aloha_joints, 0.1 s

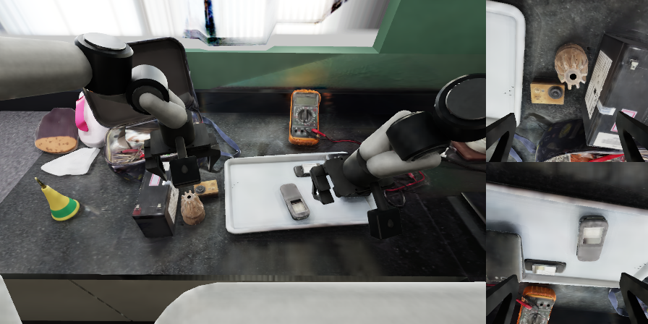R joints -68 77 -75 -138 -62 -39 -49, 362 -133 138, 31 8 -95, -26 97 -1, 88. L joints -77 66 -77 -113 -19 -34 -69, 396 170 152, -1 0 -100, -28 96 1, 88. Torso joints 688. Base. Camera 66 59 523, 69 -1 -72, 0 -100 1
[-1.341, 1.157, -1.337, -1.979, -0.339, -0.590, -1.213, 0.97, -1.178, 1.345, -1.310, -2.404, -1.079, -0.674, -0.857, 0.98, 0.688, 0.000, 0.000, 0.000]

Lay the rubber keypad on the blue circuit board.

[-1.341, 1.157, -1.337, -1.979, -0.339, -0.590, -1.213, 0.99, -1.202, 1.345, -1.331, -2.396, -1.079, -0.674, -0.845, 0.99, 0.688, 0.000, 0.000, 0.000]
